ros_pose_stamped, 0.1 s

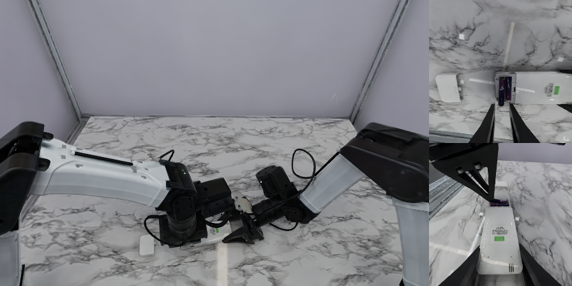R 209 -27 13, -17 87 -47, 98 19 0, 54. L 167 74 43, 21 5 -98, 20 -98 -1, 20. Camera -166 2 638, 76 0 -65, 1 -100 1
right_pose: {position: {x: 0.2085, y: -0.0275, z: 0.0130}, orientation: {x: -0.546, y: -0.660, z: -0.329, w: 0.398}}
right_gripper: {position: 0.0545}
left_pose: {position: {x: 0.1672, y: 0.0744, z: 0.0428}, orientation: {x: -0.989, y: -0.099, z: -0.106, w: 0.015}}
left_gripper: {position: 0.0203}

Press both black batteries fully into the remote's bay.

right_gripper: {position: 0.0135}
left_pose: {position: {x: 0.1653, y: 0.0732, z: 0.0421}, orientation: {x: -0.989, y: -0.098, z: -0.108, w: 0.018}}
left_gripper: {position: 0.0193}
